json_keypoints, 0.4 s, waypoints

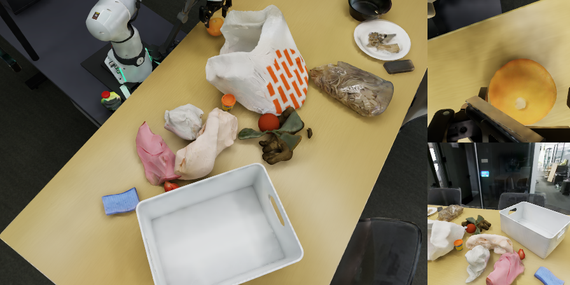R 167 337 47, 0 1 -100, 17 99 1, 88. Camera 859 -461 1012, -30 34 -89, 75 66 0
{"arm": {"points": [166.3, 336.1, 167.1, 157.8, 283.7, 46.6, 175.8, 390.5, 47.6]}}

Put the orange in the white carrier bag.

{"arm": {"points": [170.9, 331.9, 143.4, 161.3, 279.0, 23.2, 180.3, 385.7, 23.7]}}
